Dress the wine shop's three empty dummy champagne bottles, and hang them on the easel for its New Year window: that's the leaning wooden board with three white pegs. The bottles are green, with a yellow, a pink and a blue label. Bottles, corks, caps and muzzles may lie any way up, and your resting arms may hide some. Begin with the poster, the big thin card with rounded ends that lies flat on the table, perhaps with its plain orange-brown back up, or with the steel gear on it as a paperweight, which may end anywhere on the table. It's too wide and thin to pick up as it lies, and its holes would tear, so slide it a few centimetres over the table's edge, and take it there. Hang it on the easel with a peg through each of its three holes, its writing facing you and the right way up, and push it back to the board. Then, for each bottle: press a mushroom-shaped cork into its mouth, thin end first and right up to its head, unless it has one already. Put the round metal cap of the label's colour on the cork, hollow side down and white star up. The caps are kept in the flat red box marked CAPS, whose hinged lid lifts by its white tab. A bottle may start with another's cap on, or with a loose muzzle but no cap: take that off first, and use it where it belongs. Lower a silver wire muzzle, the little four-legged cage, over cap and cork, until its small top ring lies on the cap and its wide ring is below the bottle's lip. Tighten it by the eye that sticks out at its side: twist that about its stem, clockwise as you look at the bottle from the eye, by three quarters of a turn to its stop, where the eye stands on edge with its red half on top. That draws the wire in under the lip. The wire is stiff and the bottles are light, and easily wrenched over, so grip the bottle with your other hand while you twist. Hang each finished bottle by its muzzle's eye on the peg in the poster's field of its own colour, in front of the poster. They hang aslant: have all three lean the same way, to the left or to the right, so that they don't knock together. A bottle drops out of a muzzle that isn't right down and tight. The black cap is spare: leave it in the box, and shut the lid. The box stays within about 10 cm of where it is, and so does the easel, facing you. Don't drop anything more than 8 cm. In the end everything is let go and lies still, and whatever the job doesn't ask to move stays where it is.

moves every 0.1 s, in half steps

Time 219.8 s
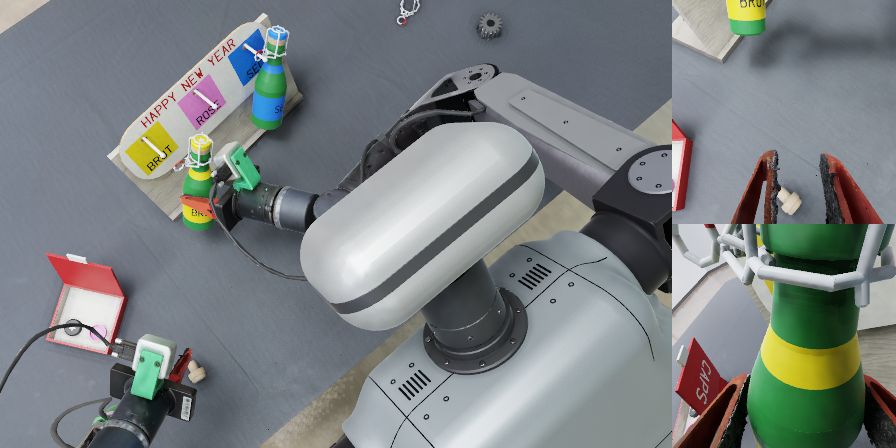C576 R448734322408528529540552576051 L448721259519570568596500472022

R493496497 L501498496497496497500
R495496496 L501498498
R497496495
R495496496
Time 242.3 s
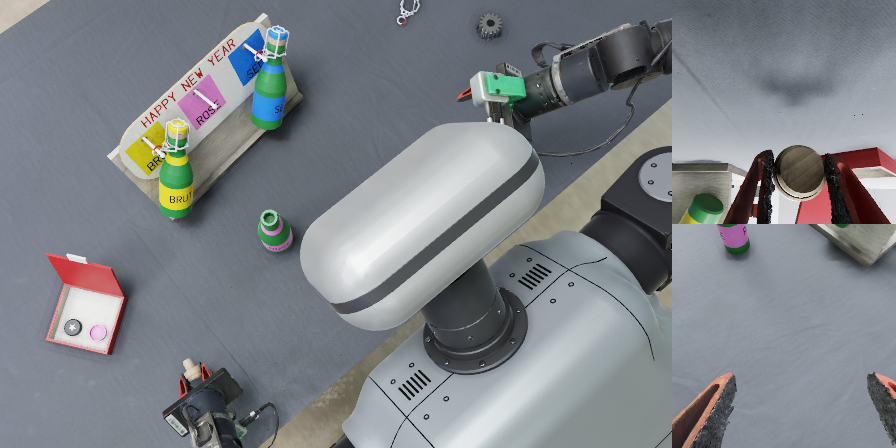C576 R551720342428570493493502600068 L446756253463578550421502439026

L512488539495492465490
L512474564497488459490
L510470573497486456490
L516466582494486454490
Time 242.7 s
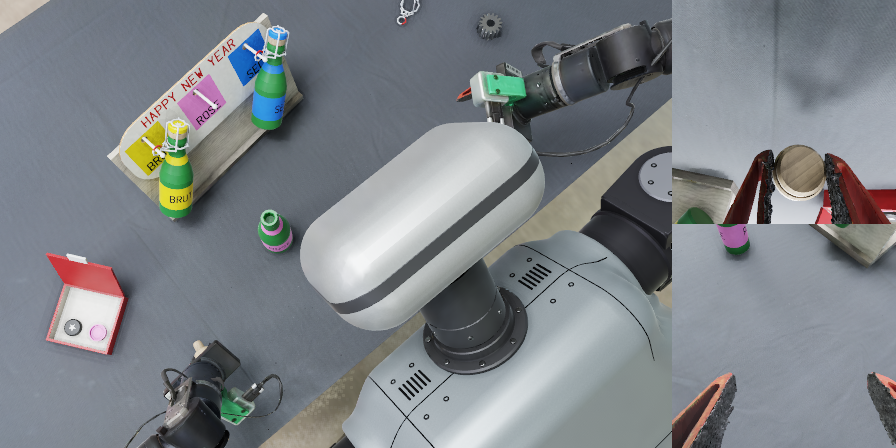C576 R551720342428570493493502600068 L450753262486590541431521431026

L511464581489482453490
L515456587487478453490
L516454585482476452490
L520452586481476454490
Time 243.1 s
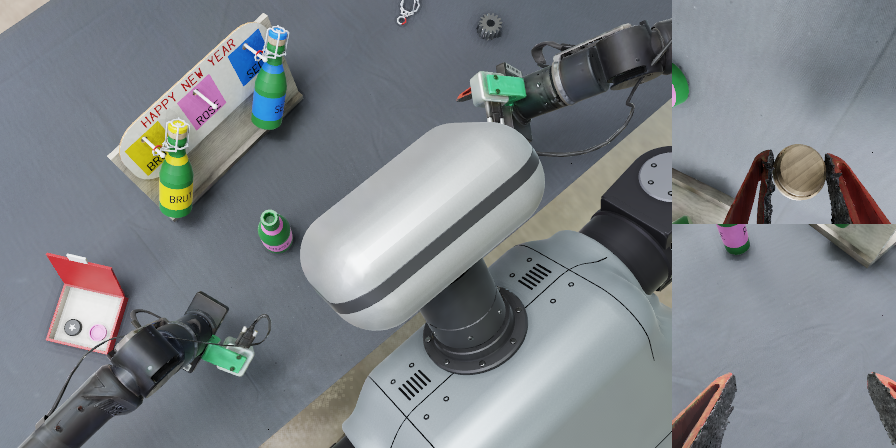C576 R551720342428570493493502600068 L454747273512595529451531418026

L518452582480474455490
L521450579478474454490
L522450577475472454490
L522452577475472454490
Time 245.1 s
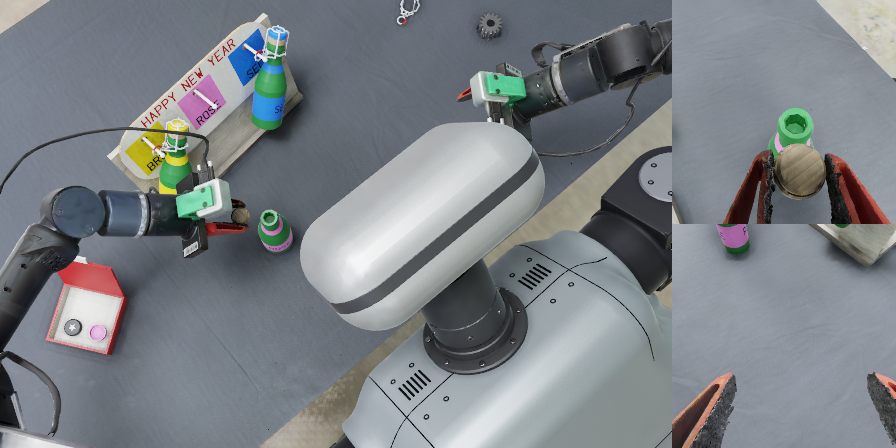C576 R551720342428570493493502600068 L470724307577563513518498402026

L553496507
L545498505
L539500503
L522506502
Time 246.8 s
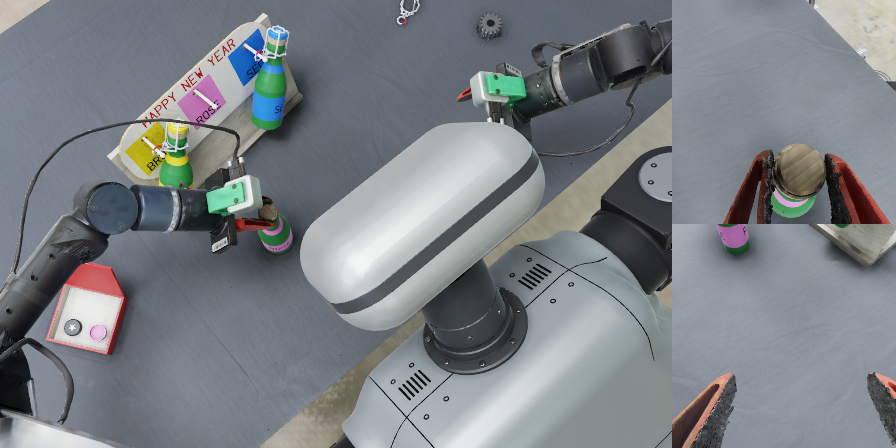C576 R551720342428570493493502600068 L478724308577563512516499401026

L500508500
L500512500
L499514502
L499516502
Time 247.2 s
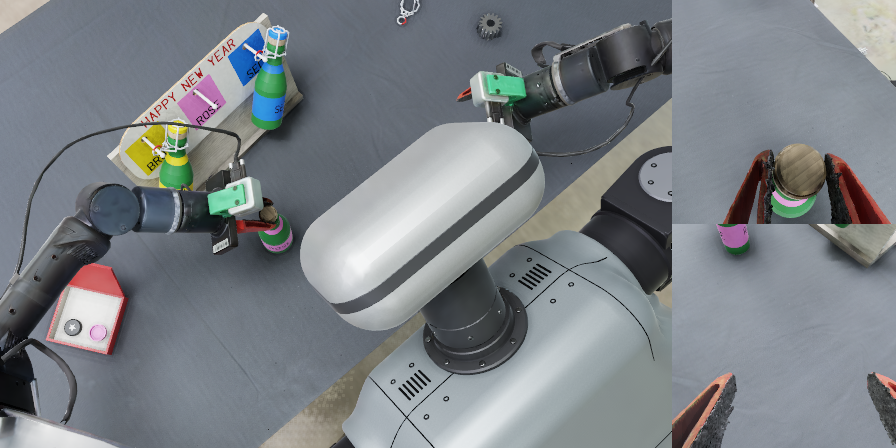C576 R551720342428570493493502600068 L478727308577563512516499401026

L500516500
L500518500
L498520499
L495522496500502503490
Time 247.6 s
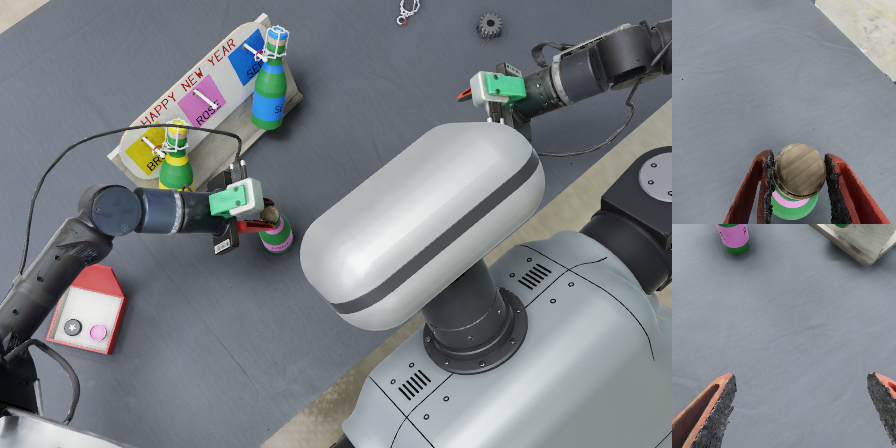C576 R551720342428570493493502600068 L478728309577562512516499401026

L493526497499502504490
L493528497
L491530495498500506490
L491530492499500507490
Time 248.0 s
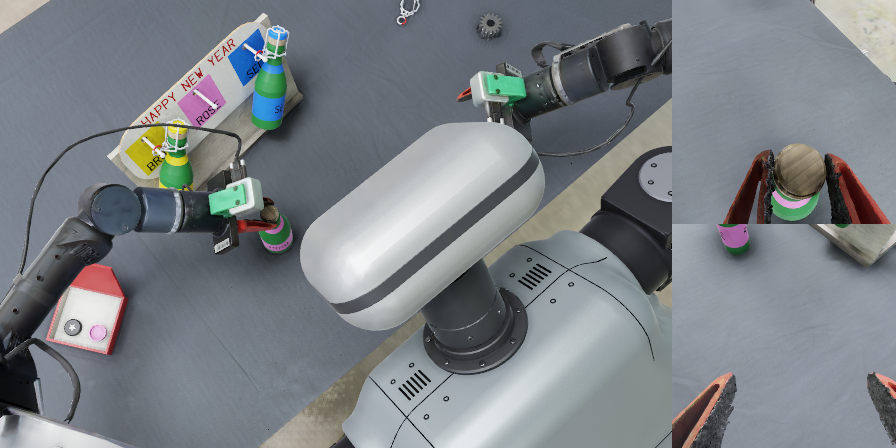C576 R551720342428570493493502600068 L478728309577562512516499401026

L492530494499500507490
L492530494499502507490
L491530495499502507490
L489530494499502507490
L489530494499502507490
L489530494499502507490
L489530494499502507490
L489530494499502507490
L489530494499500507490
L489530494499500507490
L489530494499502507490
L491530492501502506490
L493516497
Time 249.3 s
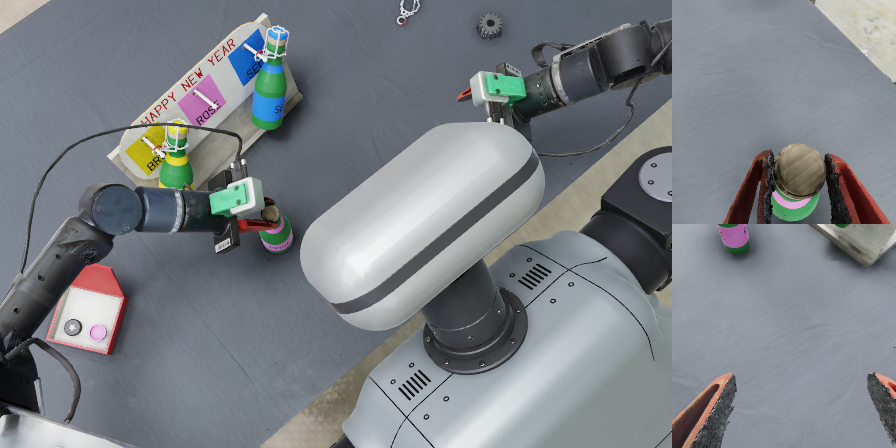C576 R551720342428570493493502600068 L479728309577562512516499401026

L497502497500500503490
L497504497500500503523
L497506497500500503523
L497504497499500502518
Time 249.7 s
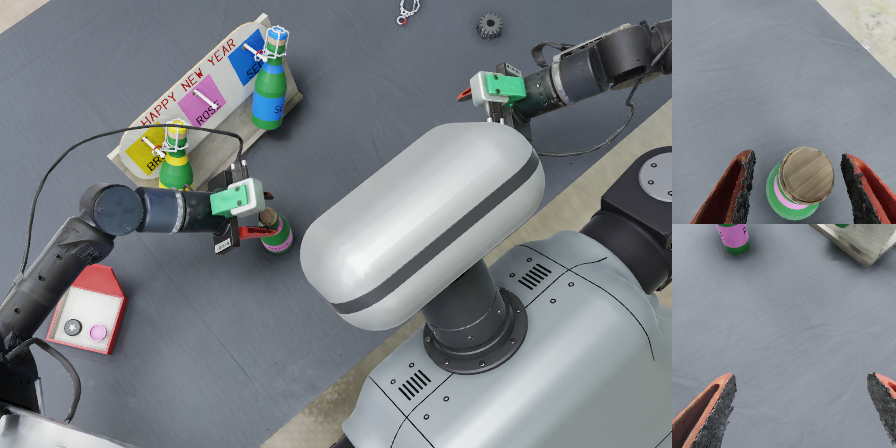C576 R551720342428570493493502600068 L478728309576563512516500401046

hold
hold
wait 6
L493494499
L488486498
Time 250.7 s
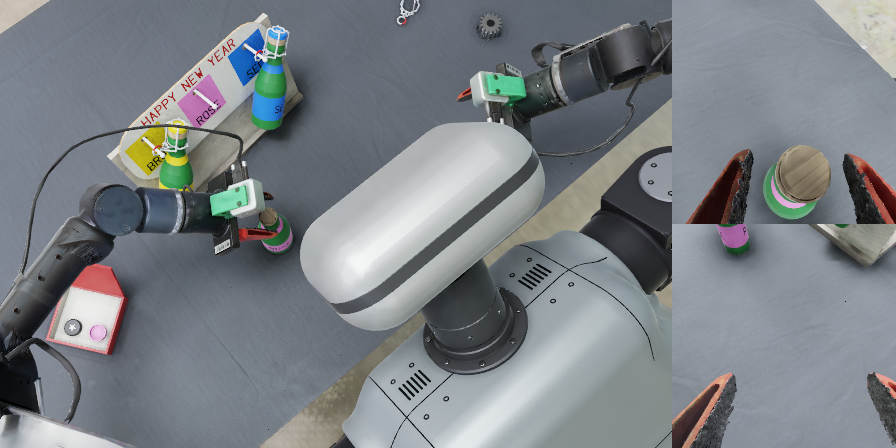C576 R551720342428570493493502600068 L478728308576564512516499401048

L477472497
L464460497
L453448498501496514460
L446440500501492527460
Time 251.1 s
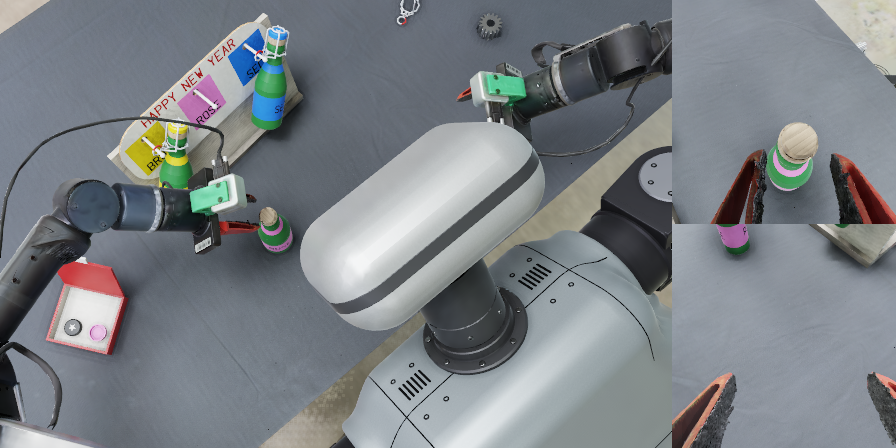C576 R551720342428570493493502600068 L473722307575566512517498401034

L473446504499498543468
L499462507494502555487
L535482508492508558500
L553496504490512556500
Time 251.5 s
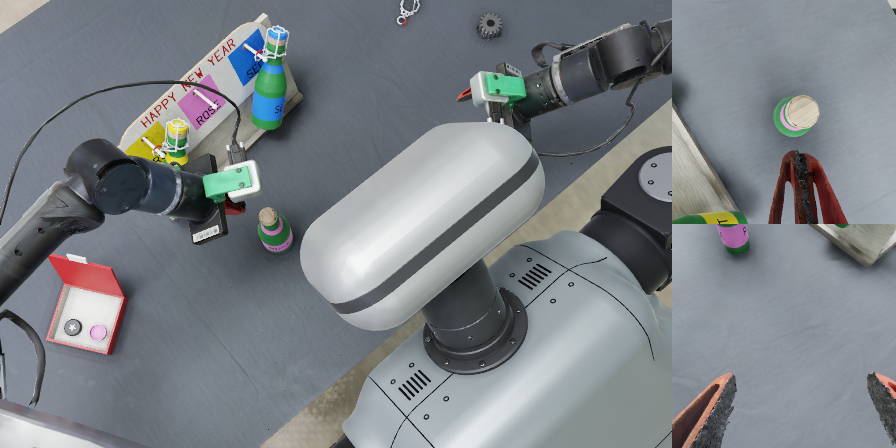C576 R551720342428570493493502600068 L470715308542590508522498402000

L552506503494512549500
L546508504497510542500
L529504503500508523500
L516500503502508507500
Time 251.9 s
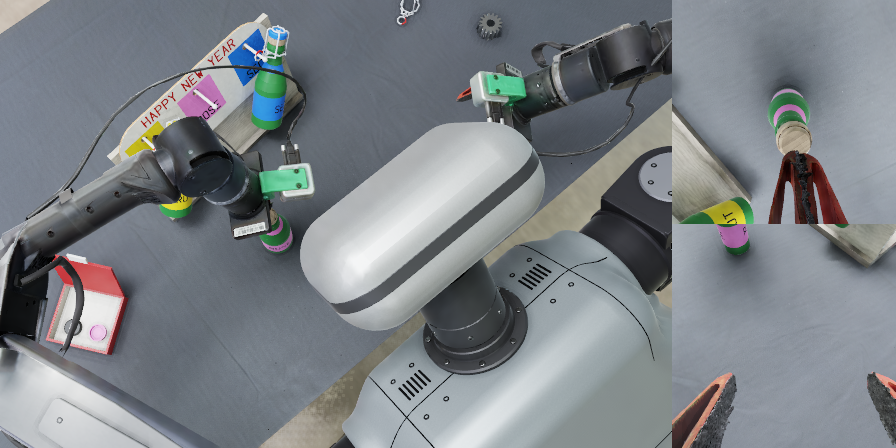C576 R551720342428570493493502600068 L477716308521598503517499402000

hold
hold
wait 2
L498514499
L497530500
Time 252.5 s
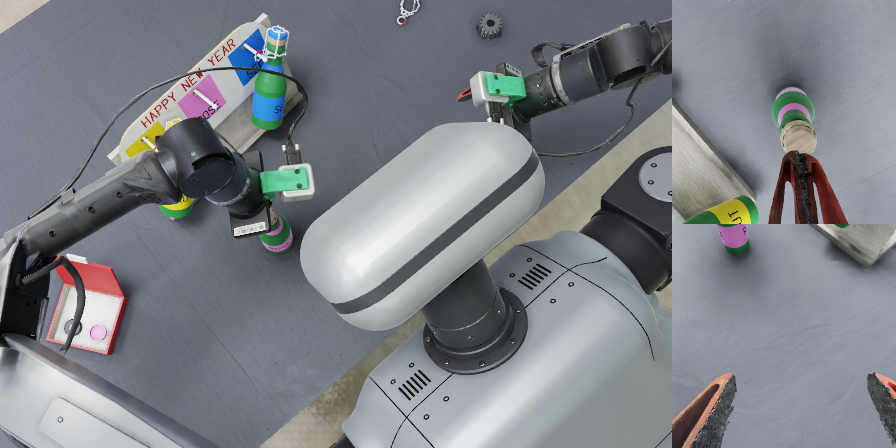C576 R551720342428570493493502600068 L476717308519598504517501401000

L500536497
L501534498
L500524500
L500518500
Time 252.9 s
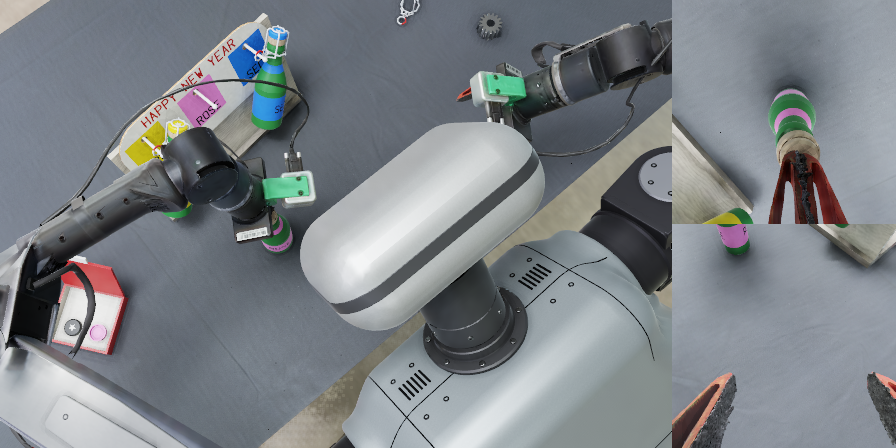C576 R551720342428570493493502600068 L477722308520598504516501401000

L500514500
L500514500
L500516500
L501518498
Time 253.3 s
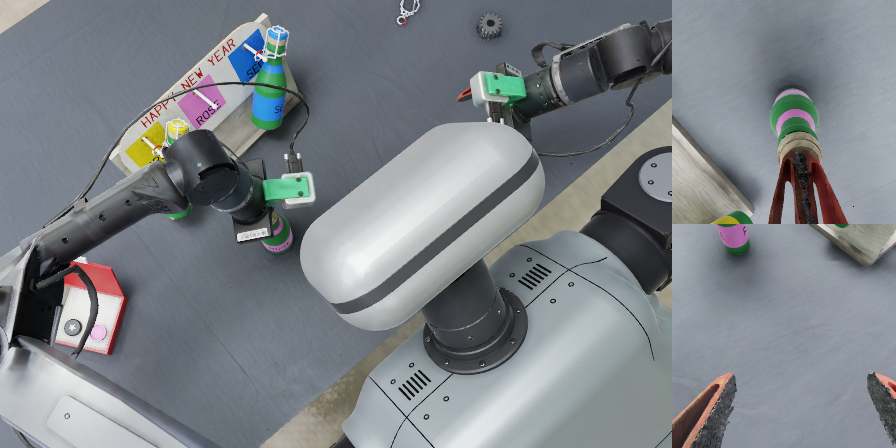C576 R551720342428570493493502600068 L476724308520598504516501401000

L500514497
L500510497
L500510497
L500510497
L500510497
L500510497
L500510497
L500510497
L500510497
L500508497
L500510497
L500510497
L500508497
L500510497
L500510497
L500490497
L500472497
L484460495500508500537
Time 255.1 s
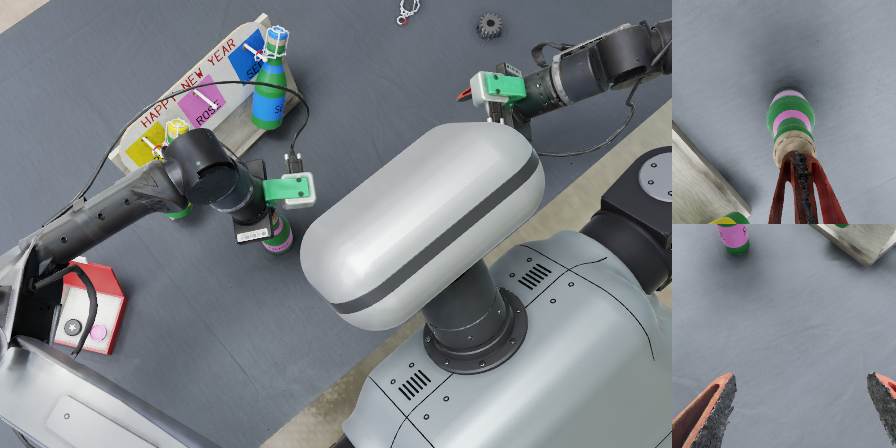C576 R551720342428570493493502600068 L476722308520598503514500401005

L467454493503518500537
L434464477503528500526
L410474465503536497507
L396490454500532497500
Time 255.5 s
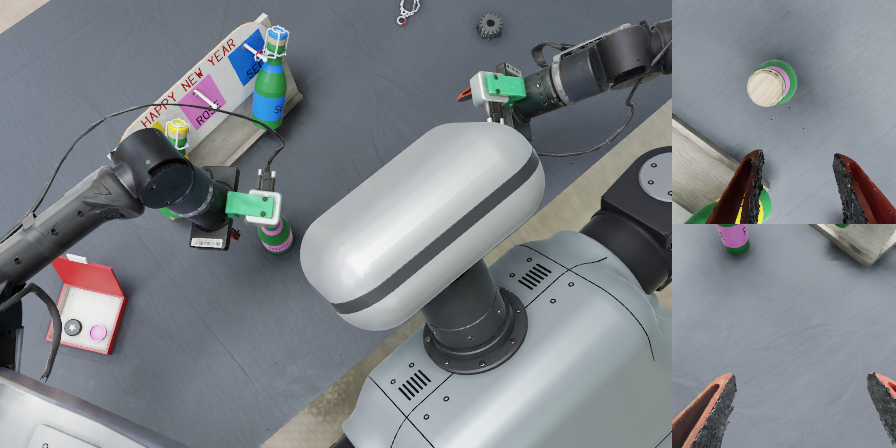C576 R551720342428570493493502600068 L464717303521598499488502401037

L395500451498526496500
L400512449497526495500
L401518448497524495500
L406526444497522495500
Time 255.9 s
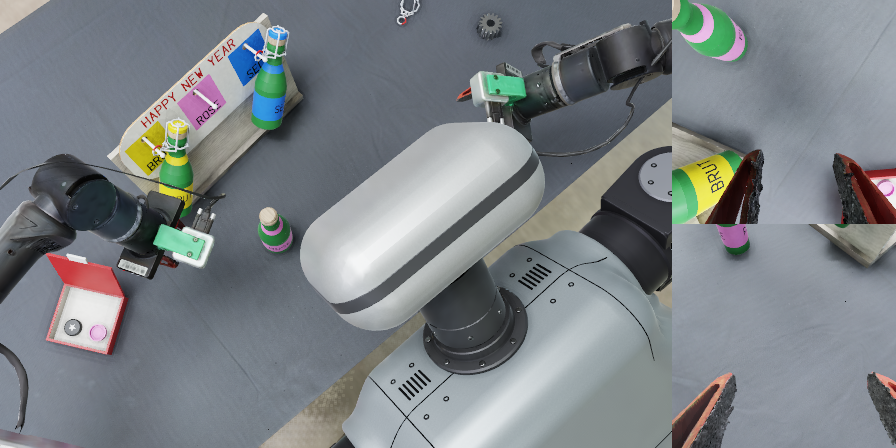C576 R551720342428570493493502600068 L447719294522597494467502406037

L408530446498520493500
L410538445496520492500
L410542445497520495500
L414546448497520495500
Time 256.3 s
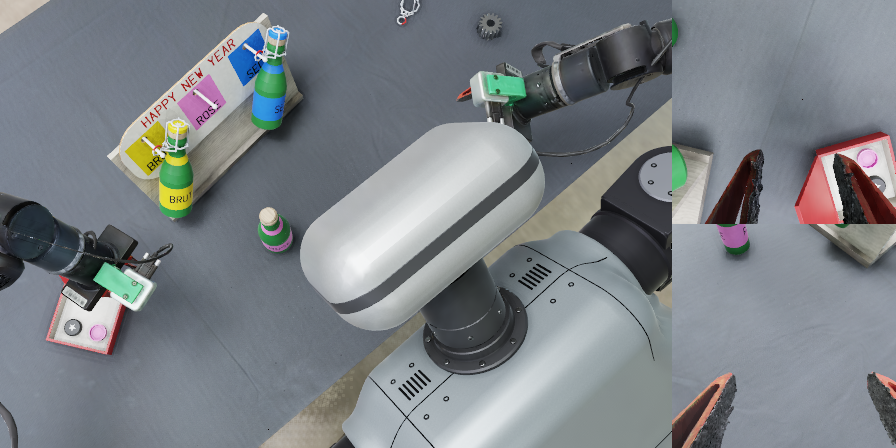C576 R551720342428570493493502600068 L427727283525596487446503416037

L414550451498520496500
L419560454498520496500
L423566458498520496500
L430576469497520497500
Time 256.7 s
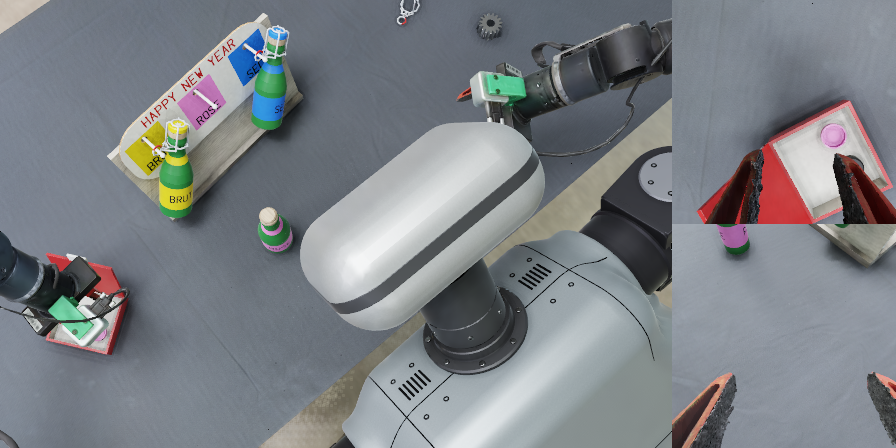C576 R551720342428570493493502600068 L412738275525595483433504426037

L435582475496520499500
L455578489492518501500
L475570503490516502500
L494540511494510501500
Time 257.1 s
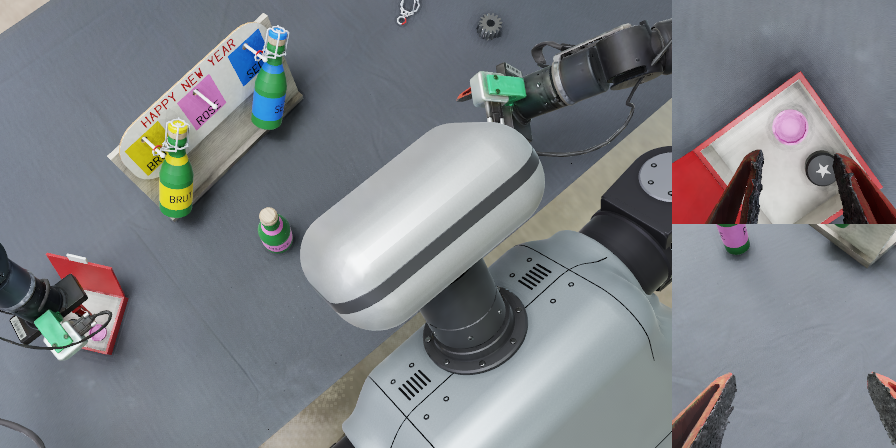C576 R551720342428570493493502600068 L401753271521595475424500435037

L504514511
L502500507
L499496504
L497496503
L497496503
L500496503
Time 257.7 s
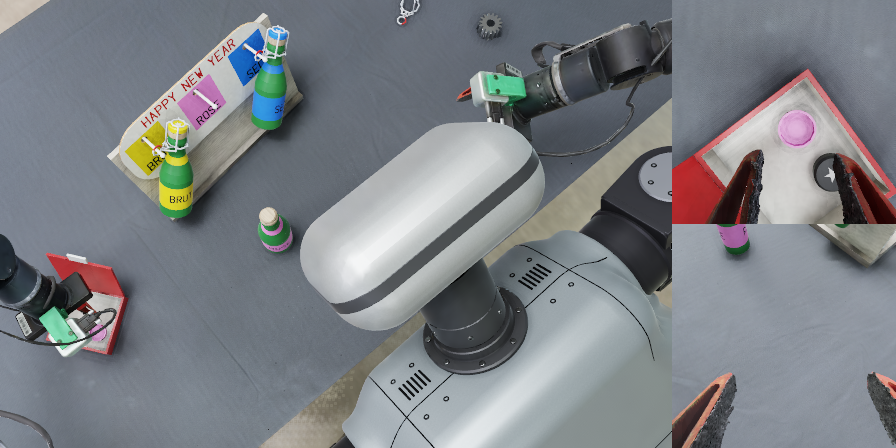C576 R551720342428570493493502600068 L402755272521594474423499436037

L500498503
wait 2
L503512497
L507526495
L508530494
L509530492
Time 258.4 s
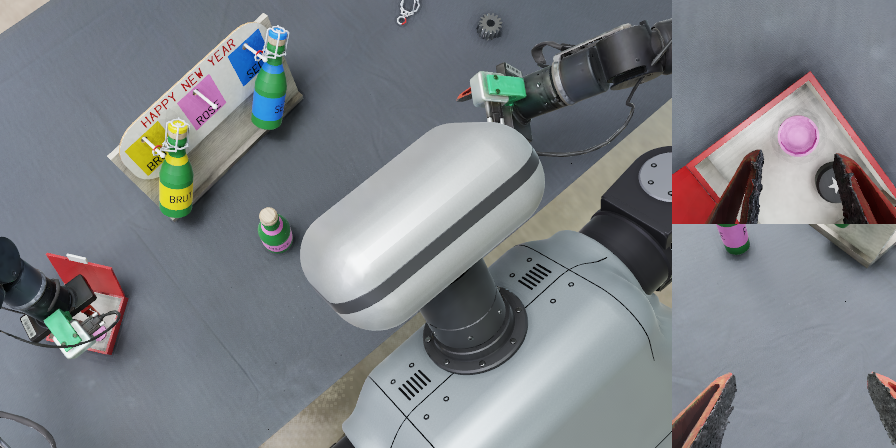C576 R551720342428570493493502600068 L403758271521594474423499436037

L505528494
L505528494
L505526494
L507522495
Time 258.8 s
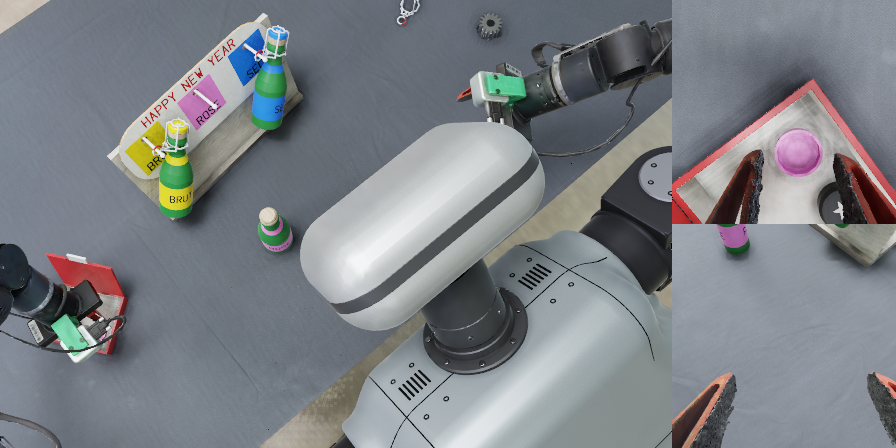C576 R551720342428570493493502600068 L403762270521594474423499436037

L505520497
L505518497
L504512498
L501506498
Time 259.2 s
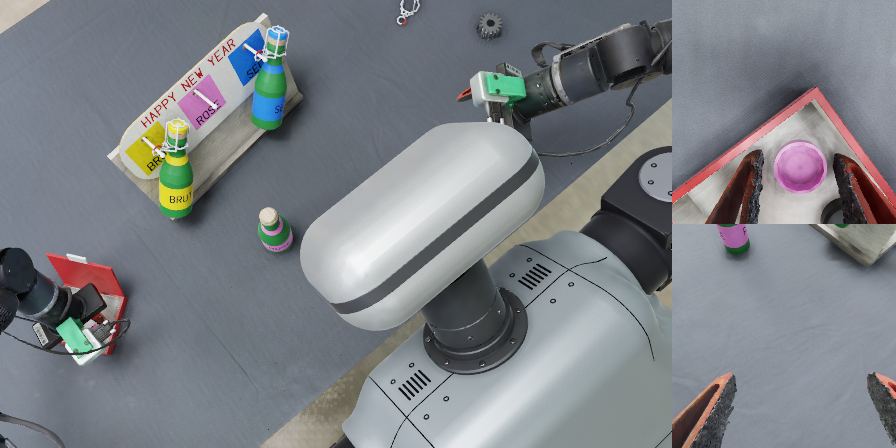C576 R551720342428570493493502600068 L404765269521594473423499436037

hold
L502504501
L500504503
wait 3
L500502500500500500464
L500502500500500500464
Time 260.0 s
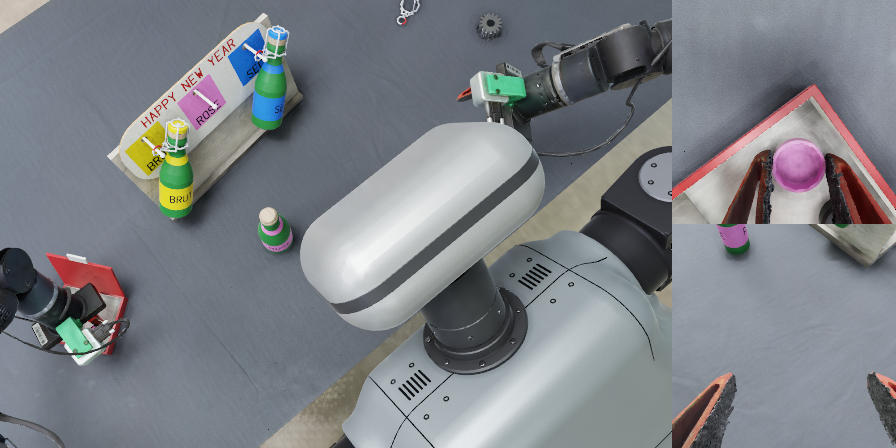C576 R551720342428570493493502600068 L403765269520594473423499436027

L503502500501500498474
L504502501501500498474
L502502501500500500474
L502496501
L503490500
L502478501
L498468499
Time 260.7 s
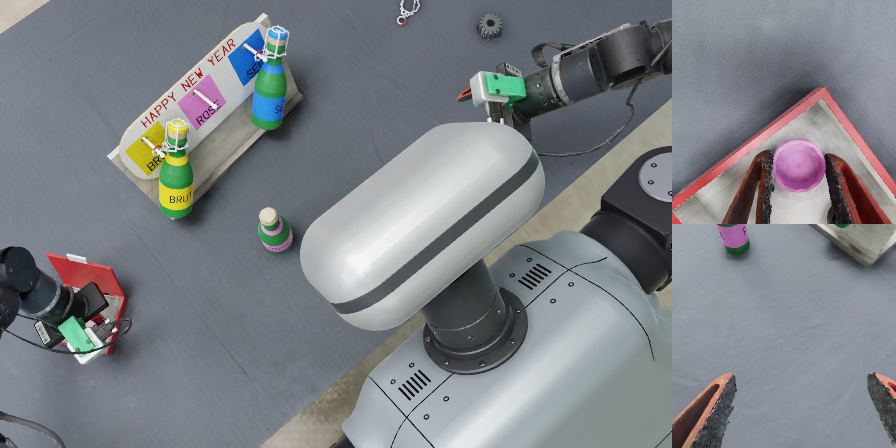C576 R551720342428570493493502600068 L405764270521594474423499437027

L496456499
L494448495
L494464495
L494480495
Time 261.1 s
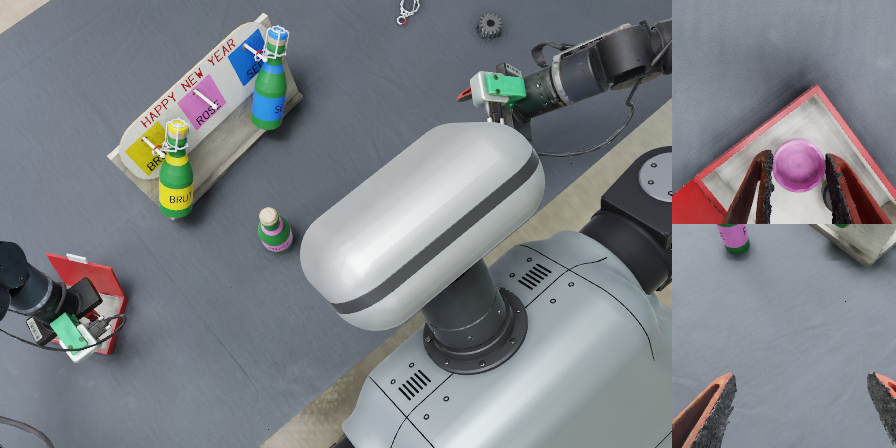C576 R551720342428570493493502600068 L404758270520595475423500437027

L495490493
L497492495
L497492495
L497492495
L497494495
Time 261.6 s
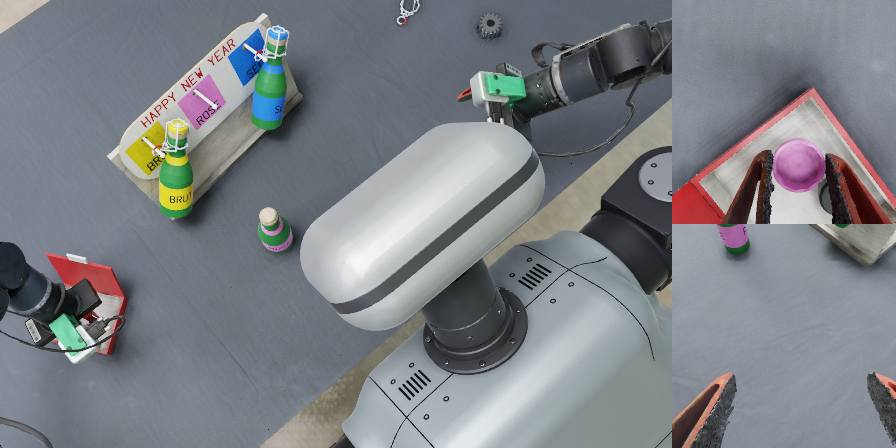C576 R551720342428570493493502600068 L404757269520594474423499437027

L497494497
hold
hold
hold
hold
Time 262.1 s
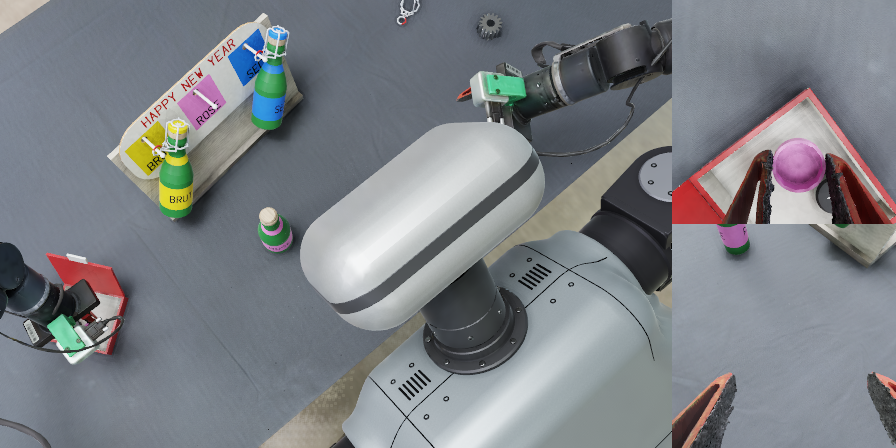C576 R551720342428570493493502600068 L404757269520594474423499437027

R491498498501494506470 L520474501504484488490
R483496496501490511470 L539448503506470477490
R474496494500488516484 L549432509506460471490
R469496490500486518500 L559426517501454467490
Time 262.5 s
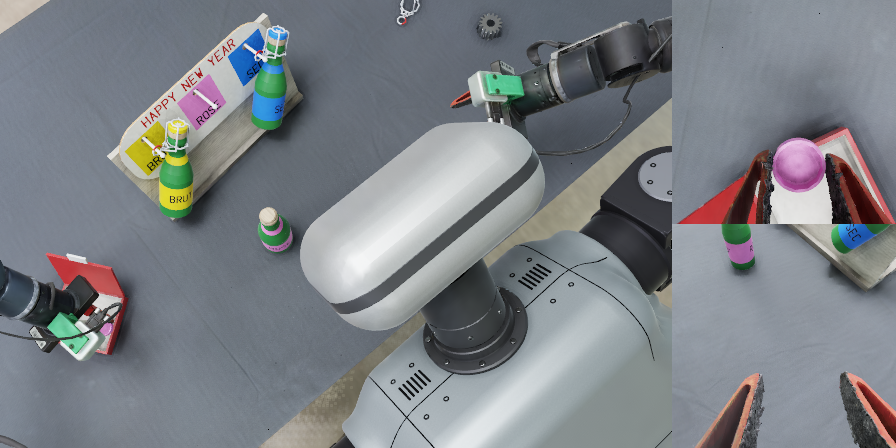C576 R548718342424564491487498599039 L412748270538590481437510423027

R466496488501484521500 L569430526495454465490
R466496488502484523500 L573436531493456464490
R463498488502484523500 L579446536489458463490
R460498486504484524500 L581450540482460462490
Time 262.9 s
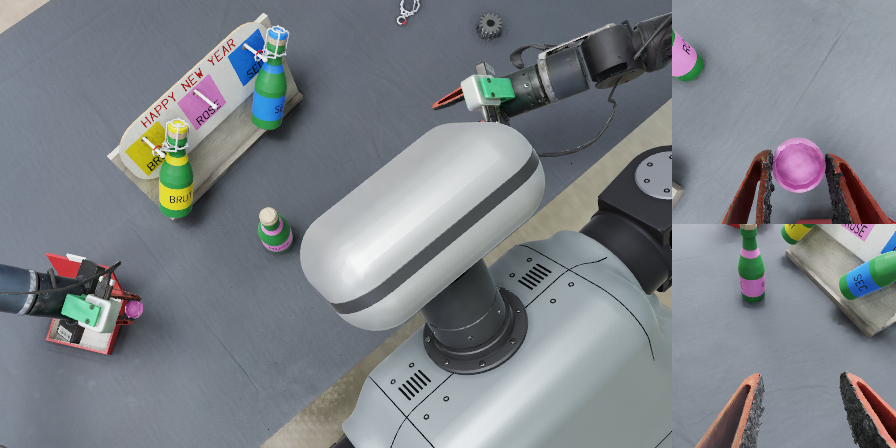C576 R541716340416552484477492597039 L428735275566575493470517406027

R459496484504484524500 L584456545479464460490
R460496483505484522500 L588462551479466460490
R455494482506486531500 L590468555474468459490
R451492481506486541500 L590470555472470459490
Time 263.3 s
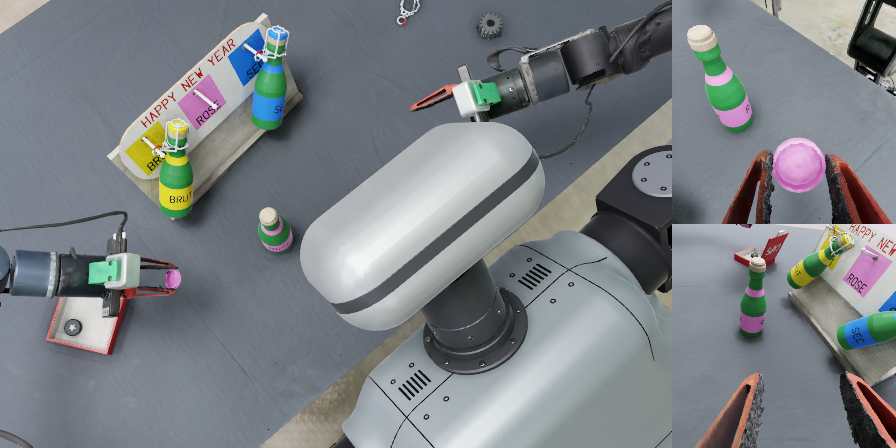C576 R532713338408532476468478592039 L446724286587549504504501400027

R458498479503490534500 L589472559469472459490
R461504478500496523500 L590474560469474459490
R462500480501498521500 L590476563467476458490
R463498483502496523500 L592476562466476457490
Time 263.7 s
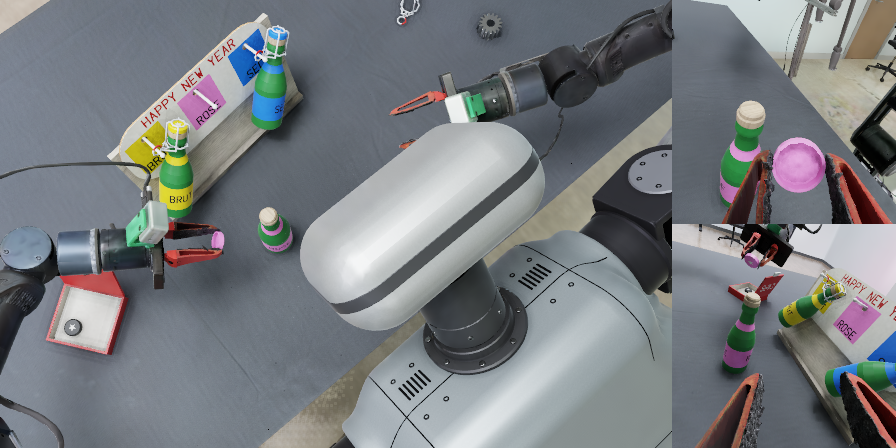C576 R524711336405515474470467589039 L463718298596523514521473406027

R464498481503496525500 L589478565464478458490
R464496481506496528500 L589478565463480460490
R461496478506498528500 L591476569462482458490
R458496479507500526500 L592476567462484458490
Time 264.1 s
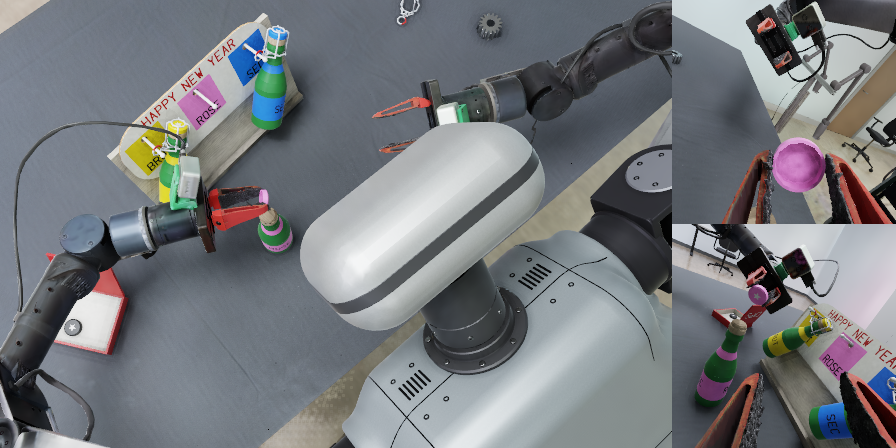C576 R517709334404498473477455586039 L480712312596500527522442421027

R461496478504502527500 L592476567458486460490
R462496480503502525500 L591476569458488460490
R468500482502502520500 L582478561462490467490
R473498483502502517500 L574482552466494472490
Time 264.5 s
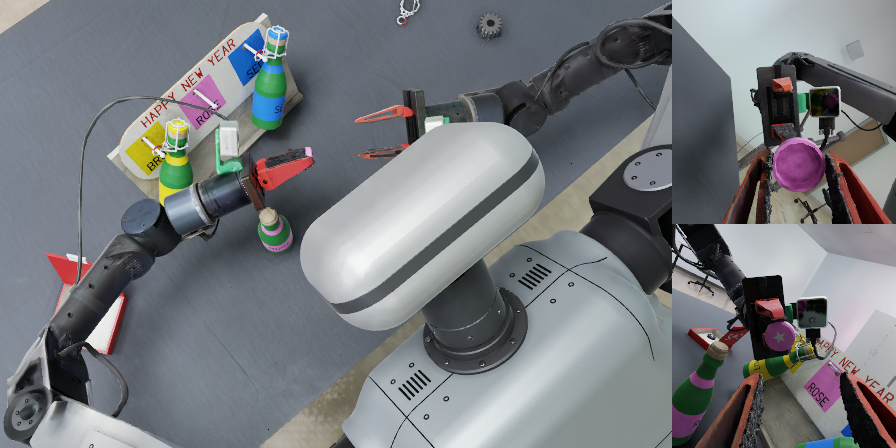C576 R511708332404485475485449585039 L494708324592486538512420442027

R483500489501500508500 L543490527483498483490
R492504494 L519498508497500495490
R498504499 L504504501
L502504501
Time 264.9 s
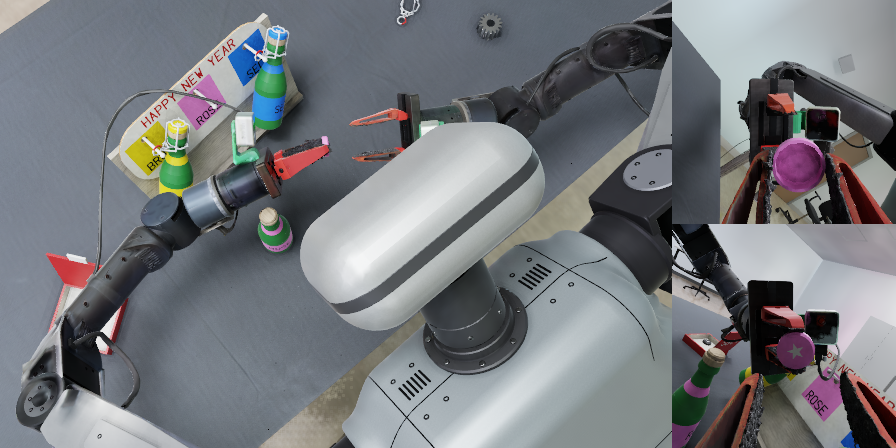C576 R509708331405482475488448585039 L500706327590482539506415448027

L500504503
L500504503
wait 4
R484498495
R469494490500502503500
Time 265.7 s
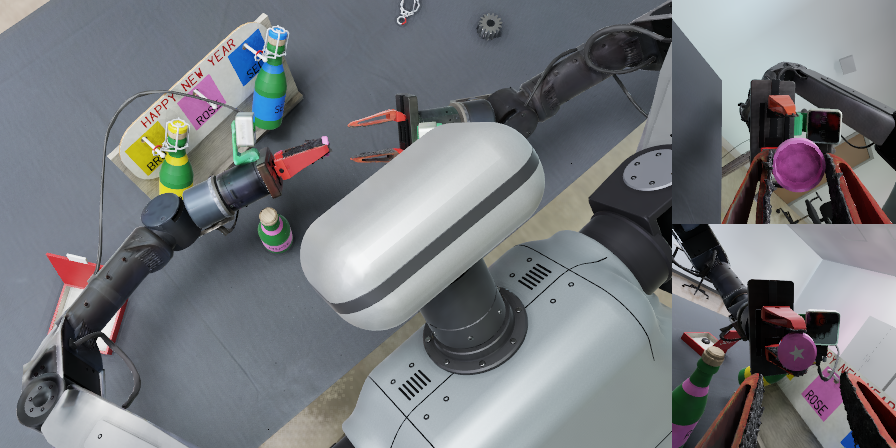C576 R509708331405482475488448584039 L500706327590483539506415448027

R462490487
R462488487
R466488491
R471490494
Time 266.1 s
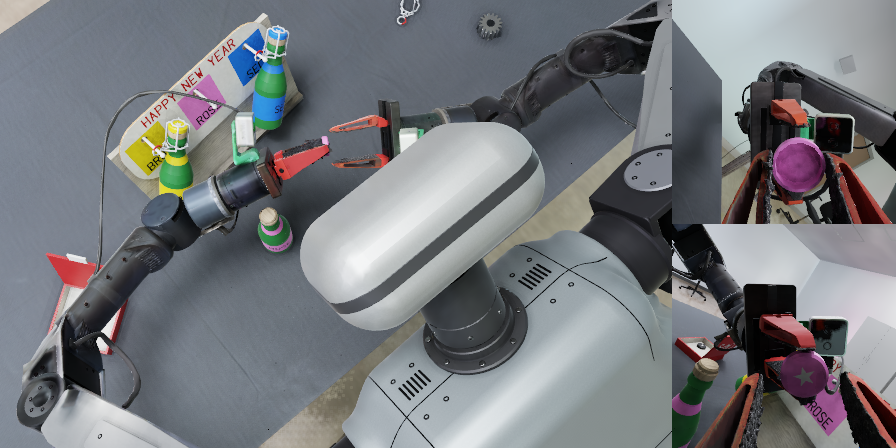C576 R502708328405481476489448585039 L500706327590483539506415448027

R478492495
R483492496
R487494497
R488494498
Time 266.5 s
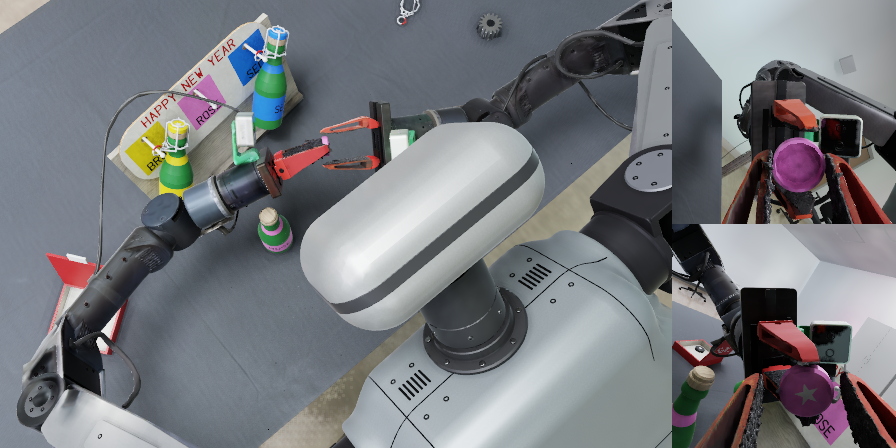C576 R499707328405481476489448585039 L500706327590483539506415448027

R493496499
R494496501
R496498502
R499498502
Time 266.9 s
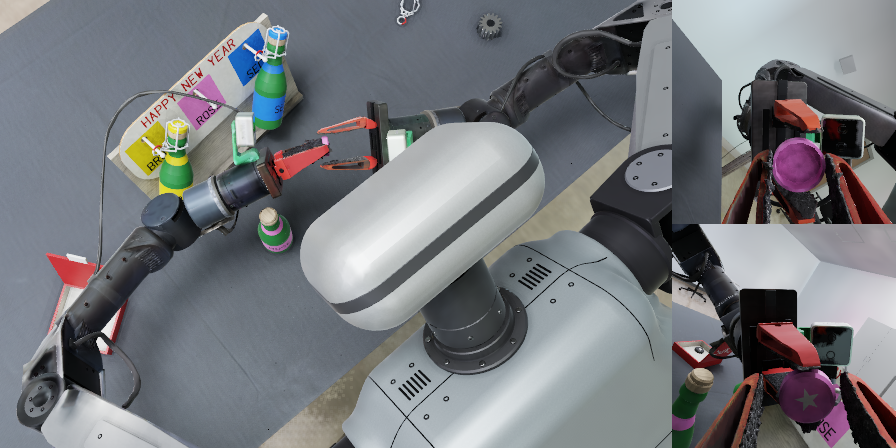C576 R498707327405481476489448585039 L500706327590483539506415448027

hold
hold
hold
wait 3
R500500500501500498461
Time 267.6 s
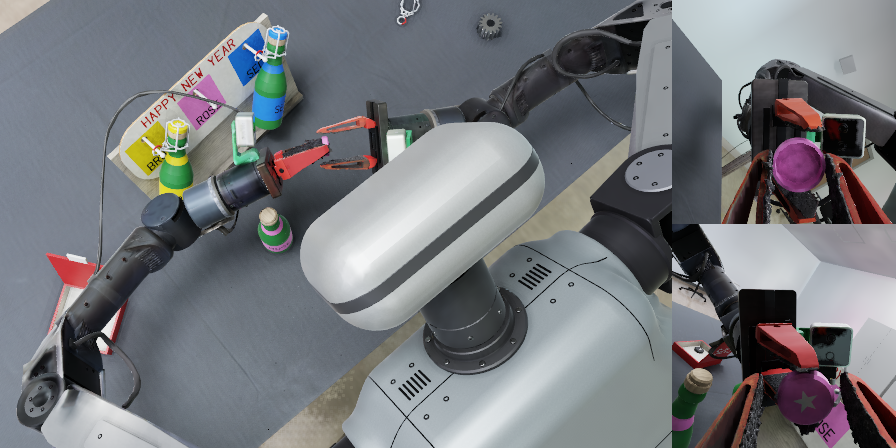C576 R498707328405481476489448585033 L500706327590483539506415448027

R500500500500500500461
R500500500500500500474
R498500499500500500474
R500500500500500500474
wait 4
L500500500500500500514
L500500500500500500512
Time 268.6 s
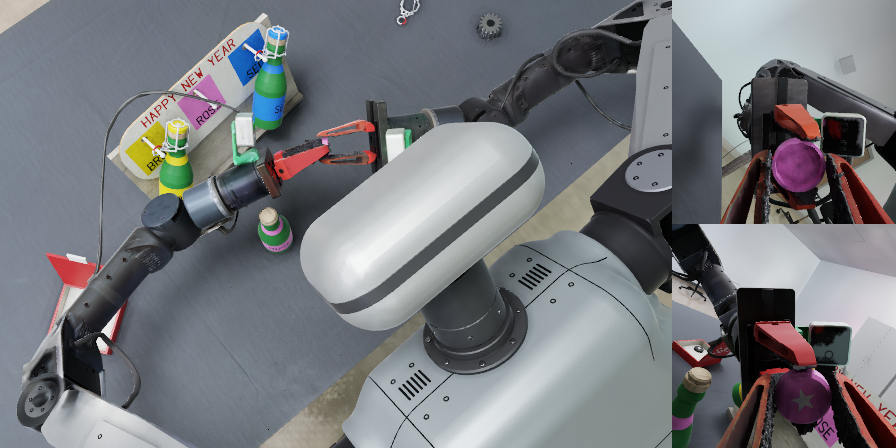C576 R498707328405481476489448585027 L500706327590483540506415448033

L500500500500500500509
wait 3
L491502495
L482504490
L469506485
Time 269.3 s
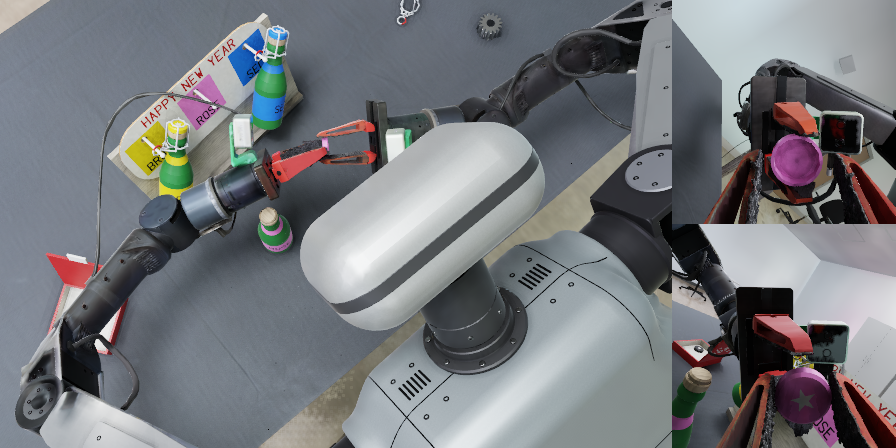C576 R498707328405481476489448585027 L499706326590482539506415448037

L457508483
L454510483
L455510482
L473506489
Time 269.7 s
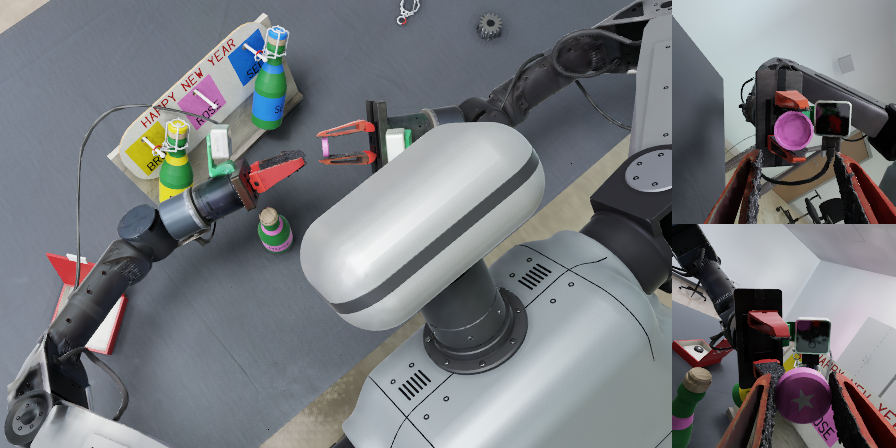C576 R498707328405481476489448585027 L490708323590482540506415448037

L488504496
hold
hold
hold
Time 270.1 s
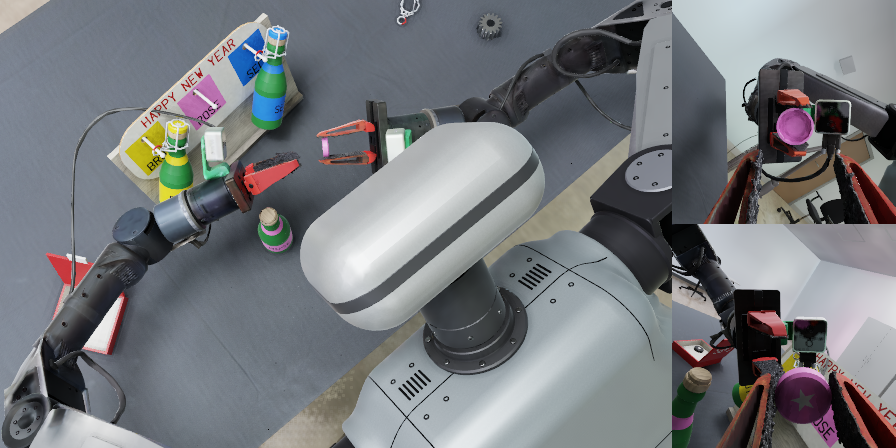C576 R498707328405481476489448585027 L489708323590483540507415448037

hold
R486502491505488491490 L489504476500500516500
R474502484510478482490 L478506451500500531500
R460496483516470474490 L456506428503496547500
R452492479520464470490 L442510416504492555500
